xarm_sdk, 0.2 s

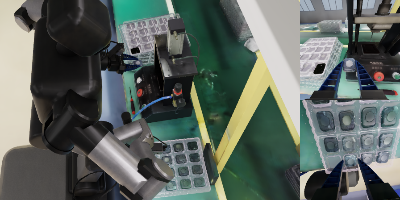R 180 -153 26, 10 -1 -99, -9 -100 0, 46. L 232 293 145, 94 6 -34, 7 -100 1, 39. Camera 141 -665 1313, 9 53 -84, 99 -16 0
right.set_servo_cartesian([180.0, -153.2, 25.7, 179.8, -5.9, -4.9])
right.set_gripper_position(386)
left.set_servo_cartesian([232.1, 292.8, 145.4, 178.2, -69.9, 5.4])
left.set_gripper_position(321)

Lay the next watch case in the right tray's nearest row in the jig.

right.set_servo_cartesian([179.4, -152.8, 22.5, 179.8, -5.9, -4.7])
right.set_gripper_position(385)
left.set_servo_cartesian([227.7, 350.7, 144.6, 179.4, -70.1, 5.9])
left.set_gripper_position(0)
